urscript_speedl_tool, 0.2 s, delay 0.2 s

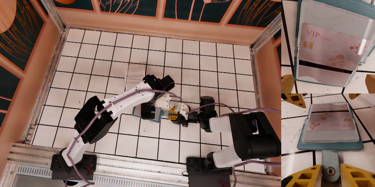R 156 852 214, -87 44 22, 26 3 97, 20. L 37 821 247, -7 100 1, -1 1 -100, 84. Camera 868, 1 93 36, 100 -1 0

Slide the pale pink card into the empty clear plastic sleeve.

speedl(in_tool([0.000, 0.000, 0.000, 0.00, 0.00, 0.00]), a=5) # right
rq_move(208) # right
speedl(in_tool([0.005, 0.005, 0.001, -0.07, 0.06, -0.75]), a=5) # left
rq_move(62) # left
